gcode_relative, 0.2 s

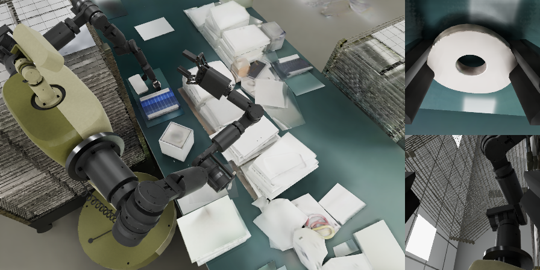R 451 -21 541, -25 93 27, -26 21 -94, 66. L 545 381 18, 21 -5 -98, 21 98 0, 48. Camera -12 -624 1235, 36 38 -85, 73 -69 0

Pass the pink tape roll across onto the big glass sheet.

T1 G91 G1 X0.0 Y0.0 Z0.0 A0.0 B0.0 C0.0 S68.9
T2 G91 G1 X-0.2 Y0.0 Z-1.7 A0.0 B0.0 C0.0 S24.7
